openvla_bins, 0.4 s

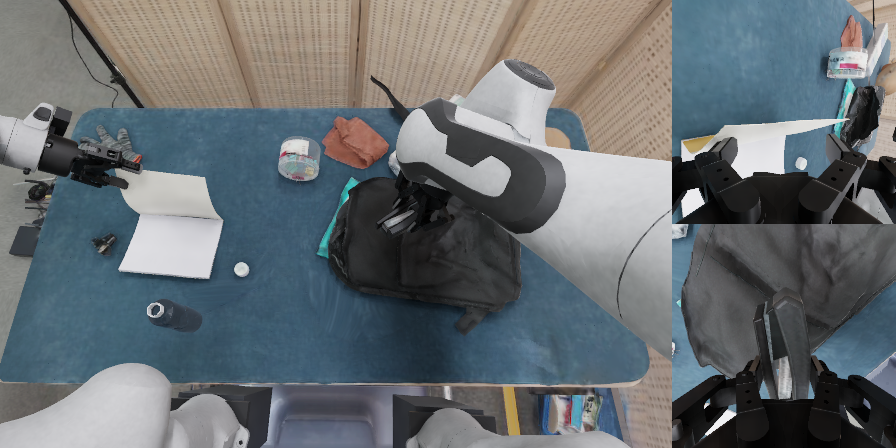R 138 -18 705, -29 50 82, 46 82 -34, 43. L -445 -102 789, 72 23 66, 70 -28 -66, 85. Camera 841, -1 -37 -93

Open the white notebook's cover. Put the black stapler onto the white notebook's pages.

82 128 122 128 131 136 9 128 128 128 128 128 128 255
